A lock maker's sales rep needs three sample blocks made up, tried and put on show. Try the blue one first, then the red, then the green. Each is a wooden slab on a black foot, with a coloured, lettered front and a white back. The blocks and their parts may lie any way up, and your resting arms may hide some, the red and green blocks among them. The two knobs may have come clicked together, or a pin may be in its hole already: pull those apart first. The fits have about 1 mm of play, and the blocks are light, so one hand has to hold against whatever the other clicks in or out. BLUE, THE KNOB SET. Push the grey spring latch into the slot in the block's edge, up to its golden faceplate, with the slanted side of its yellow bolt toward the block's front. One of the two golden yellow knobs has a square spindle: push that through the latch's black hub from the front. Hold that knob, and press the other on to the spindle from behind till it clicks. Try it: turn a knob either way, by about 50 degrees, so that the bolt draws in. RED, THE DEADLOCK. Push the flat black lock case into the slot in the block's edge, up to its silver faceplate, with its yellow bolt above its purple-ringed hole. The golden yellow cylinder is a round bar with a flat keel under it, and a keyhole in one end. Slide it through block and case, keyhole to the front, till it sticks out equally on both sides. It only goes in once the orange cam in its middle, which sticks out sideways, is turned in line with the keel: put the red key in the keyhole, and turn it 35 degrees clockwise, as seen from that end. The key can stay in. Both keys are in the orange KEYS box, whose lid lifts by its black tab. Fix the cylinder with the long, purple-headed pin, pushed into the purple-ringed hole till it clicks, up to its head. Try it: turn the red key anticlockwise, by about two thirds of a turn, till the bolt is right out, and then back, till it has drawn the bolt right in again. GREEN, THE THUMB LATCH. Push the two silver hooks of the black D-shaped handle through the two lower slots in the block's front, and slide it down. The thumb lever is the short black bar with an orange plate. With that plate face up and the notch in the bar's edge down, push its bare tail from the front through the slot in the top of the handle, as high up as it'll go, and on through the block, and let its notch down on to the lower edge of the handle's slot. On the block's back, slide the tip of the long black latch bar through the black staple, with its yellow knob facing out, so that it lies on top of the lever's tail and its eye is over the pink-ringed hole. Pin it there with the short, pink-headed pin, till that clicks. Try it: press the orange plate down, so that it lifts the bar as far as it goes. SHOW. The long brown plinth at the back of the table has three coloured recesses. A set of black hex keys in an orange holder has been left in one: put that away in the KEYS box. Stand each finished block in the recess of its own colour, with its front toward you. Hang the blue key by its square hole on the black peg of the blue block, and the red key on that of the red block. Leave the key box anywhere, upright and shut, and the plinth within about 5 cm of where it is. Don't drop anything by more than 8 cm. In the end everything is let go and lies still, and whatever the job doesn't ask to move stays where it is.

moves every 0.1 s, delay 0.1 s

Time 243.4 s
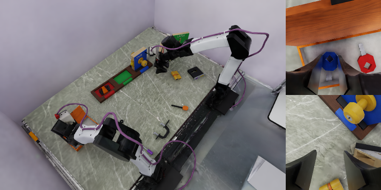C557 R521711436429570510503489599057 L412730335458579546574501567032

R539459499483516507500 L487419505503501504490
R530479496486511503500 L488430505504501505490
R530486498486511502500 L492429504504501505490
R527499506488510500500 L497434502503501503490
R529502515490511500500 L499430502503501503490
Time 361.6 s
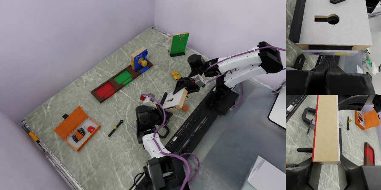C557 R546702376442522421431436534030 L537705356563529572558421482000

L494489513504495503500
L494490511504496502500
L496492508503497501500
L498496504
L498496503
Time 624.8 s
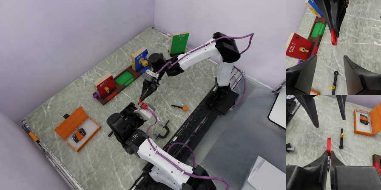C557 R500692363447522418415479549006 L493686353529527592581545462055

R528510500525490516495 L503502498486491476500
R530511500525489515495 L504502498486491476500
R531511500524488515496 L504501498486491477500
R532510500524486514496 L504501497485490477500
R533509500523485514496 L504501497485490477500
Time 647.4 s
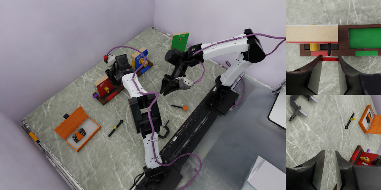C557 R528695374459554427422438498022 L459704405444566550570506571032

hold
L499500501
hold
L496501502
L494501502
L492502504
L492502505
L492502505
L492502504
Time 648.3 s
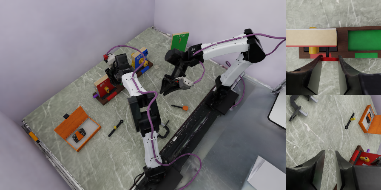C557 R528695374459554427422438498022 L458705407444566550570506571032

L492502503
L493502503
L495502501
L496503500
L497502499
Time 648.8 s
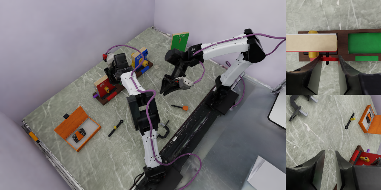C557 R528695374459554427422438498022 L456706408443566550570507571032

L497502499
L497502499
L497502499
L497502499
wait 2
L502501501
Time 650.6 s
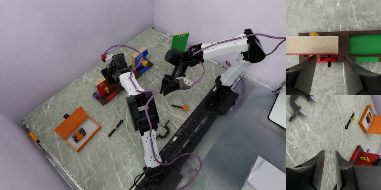C557 R528695374459554427422438498022 L455706408444565551570506571056

hold
hold
hold
hold
hold
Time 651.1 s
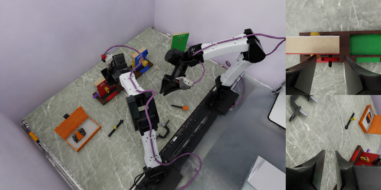C557 R528695374459554427422438498022 L455706408443565550570506571056

L504498499
L506495498
L510485495501500500500
L513474493
L513460492504500499500
L511446492507500499500
L505433493511499500489
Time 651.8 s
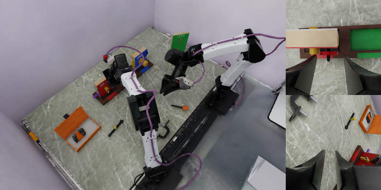C557 R528695374459554427422438498022 L457706406444568548571509570056

L501426496514498500489
L500423498516498500492
L500425497516498500500
L495433492513498499500
L488440487510498498500
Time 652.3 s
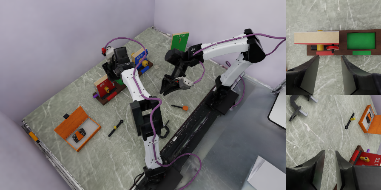C557 R528695374459554427422438498022 L458689404443563552570505571045

L475456482506497496500
L467470478502497496500
L469480479500498496500
L470490480498500495500
L471498482496501495500
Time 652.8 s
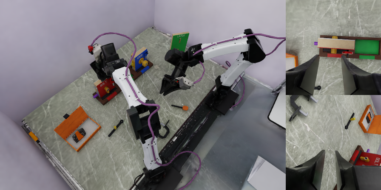C557 R528695374459554427422438498022 L446680397440563549565502576045

L470505482494501494500
L468509479493501494500
L468508477494501493500
L470505477495501494500
L470503476496501494500
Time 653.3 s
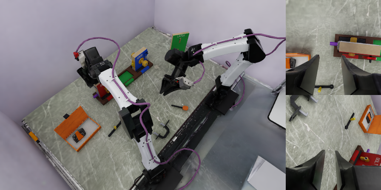C557 R528695374459554427422438498022 L433685388443572540562505578045

L472504475496501493500
L473505474497501493500
L474505472497501492500
L475506470497501492500
L477504472498501492500
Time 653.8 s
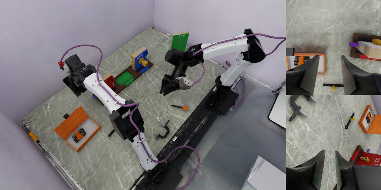C557 R528695374459554427422438498022 L419690376447579532559507580045

L478505471498501492500
L479505470499501492500
L484503475500502493500
L486502475500502493500
L489500478501502493500
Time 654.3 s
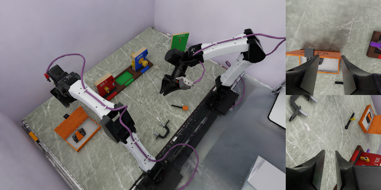C557 R528695374459554427422438498022 L409695363453585525557507582045

L490499483502502494500
L492499484502501494500
L495499486502501495500
L497497489503502496500
L498496492503502496500
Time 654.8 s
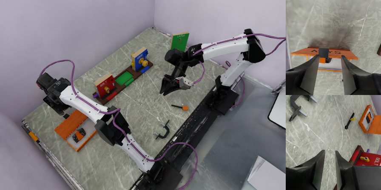C557 R528695374459554427422438498022 L404697354458588523556506583045

L498495494503502497500
L498495496503502497500
L499496496503501497500
L498495496504501497500
L498494495504501497500
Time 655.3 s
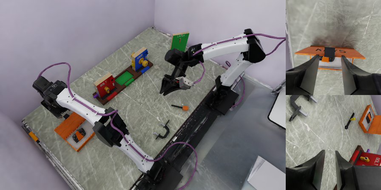C557 R528695374459554427422438498022 L403699351460589522556505582045

L498493497504501498500
L499493500504501499500
L501493503504501499500
L502493504504502499500
L502493504504502499500
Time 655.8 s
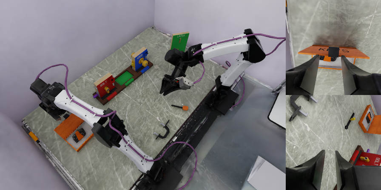C557 R528695374459554427422438498022 L402699349461590521556504583045

L502493504504502499500
L501493503504501499500
L500494502
L500496500
hold
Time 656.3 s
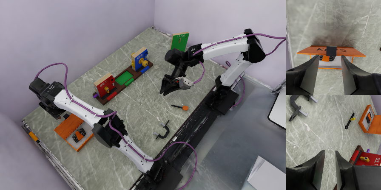C557 R528695374459554427422438498022 L402697350462589525557501582045

hold
hold
hold
hold
L499504501499500501494
L499507502499501501494
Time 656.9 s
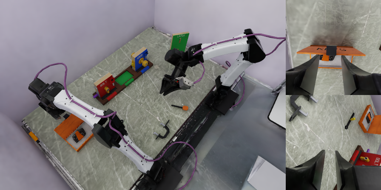C557 R528695374459554427422438498022 L403697350463589526557500582045

L499513504
L499519505499502500500
L500520505
L498516505500503501500
L498514505500503501500
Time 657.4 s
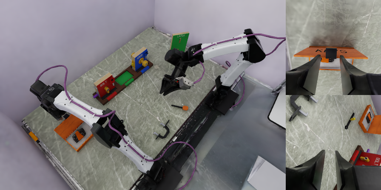C557 R528695374459554427422438498022 L403701350464590525557500582040

L498513505500503502500
L499511505500503501500
L500512505
L500509505
L500510505
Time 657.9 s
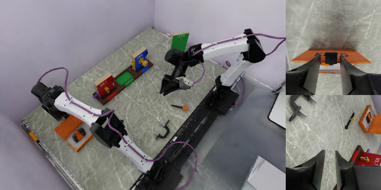C557 R528695374459554427422438498022 L402704351464590525559501581040

L501511504
L501509504
L502508504
L502507503
L502507503
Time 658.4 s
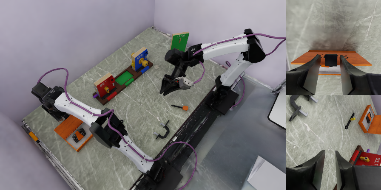C557 R528695374459554427422438498022 L401705351463589526559501581040

L503507503
L503506503
L502503503
L501499503
L500498502
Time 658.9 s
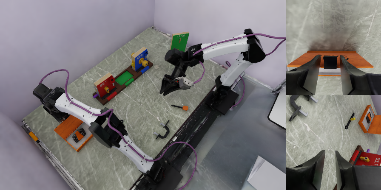C557 R528695374459554427422438498022 L402708351464590526560501580040

L500498501
L500498500
hold
hold
L500498499
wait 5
L500498500500500500495
L500499500500500500495
L501498500500500500495
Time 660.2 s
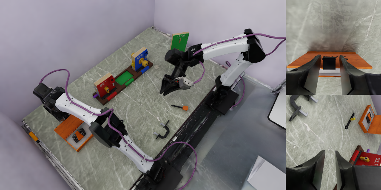C557 R528695374459554427422438498022 L402707352464590526560501580037

L501498500500500500495
L500499500500500500495
L500499500500500500495
L500499500500500500495
L500498500500500501495
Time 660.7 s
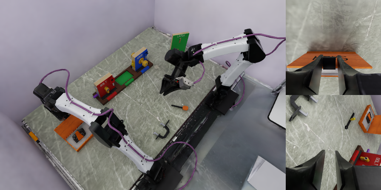C557 R528695374459554427422438498022 L402707352464590526560501580029

L500498500500500501495
L500498500500500501495
L500499500500500501495
L500499500500500500495
L500499500500500500495
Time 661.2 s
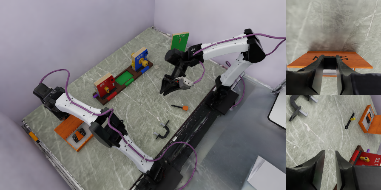C557 R528695374459554427422438498022 L402708352464590526560501580024

L500499500500500500508
hold
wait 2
L502497497501500502500
L503496494502499503500
L509495489505499506500
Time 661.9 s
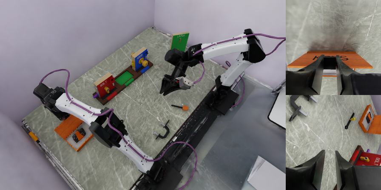C557 R528695374459554427422438498022 L402707352464589526560501580024

L515493485506499508500
L520493481508500510500
L521494482509500511500
L518498483511500513500
L517500485512500514500
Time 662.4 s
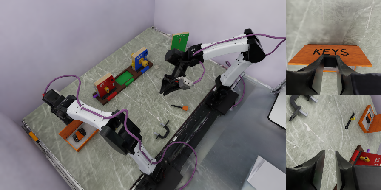C557 R528695374459554427422438498022 L411705345454583532560502580024

L515503486513501515500
L514505487513501515500
L512507489513501515500
L512509489512501515500
L511511489512501516500
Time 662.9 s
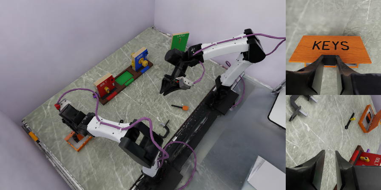C557 R528695374459554427422438498022 L420708338442570542559501580024

L512514489512501515500
L511517489512501515500
L509518490512501515500
L508521491512501514500
L507523492510501512500
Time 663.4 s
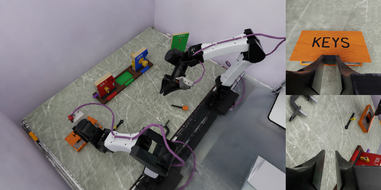C557 R528695374459554427422438498022 L426713333431552550560501580024

L504518494508501511500
L501515497507501509500
L500516497506500507500
L500516497505500506500
L500515497504500505500
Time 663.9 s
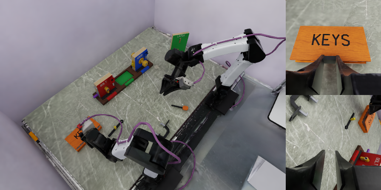C557 R528695374459554427422438498022 L429719331426539555560500580024

L500512498504500505500
L500511498504500505500
L500511498504500505500
L500509498503500504500
L500506498502500503500
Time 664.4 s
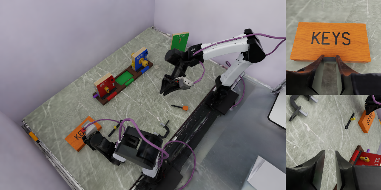C557 R528695374459554427422438498022 L429723331424533556560500580024

L500504498
L500505498
L500505498
L500505498
L500504498
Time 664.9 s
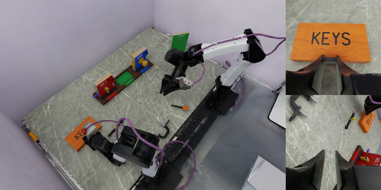C557 R528695374459554427422438498022 L429723331424531557560501580024

L500504497
L500504497
L500504497
L501504497
L501504497
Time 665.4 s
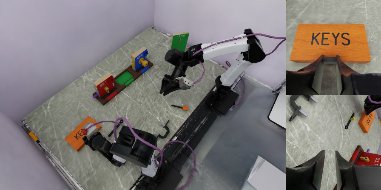C557 R528695374459554427422438498022 L429723331424529558561501580024

L501504497
L501504497
L501504498500499499515
L501504498500500499515
L501504499500500499512
L504504501
L504504502
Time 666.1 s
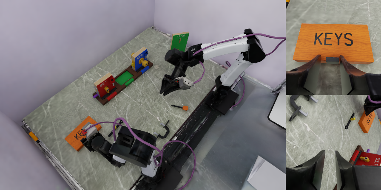C557 R528695374459554427422438498022 L428723330423528556559501581039

L504504502
L504504502
L503504501
L503504500
L503504500
L503504501
L502504501
L502504500
L502504500
L502504500
L502503501
L502503500
L502503500
L502503500
L502503501
R497499507500503499522 L504501499
R494498513500505498522 L506499497
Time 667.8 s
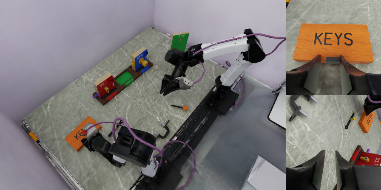C557 R528695374459554427422438498025 L428723330423528557559501581039

R489496526501510496515 L510490493
R484493537502514494500 L514481490
R485493537502514494500 L513477490
R487495540503515493500 L503458499501501506500
R491497542503516491500 L497447508502502510500
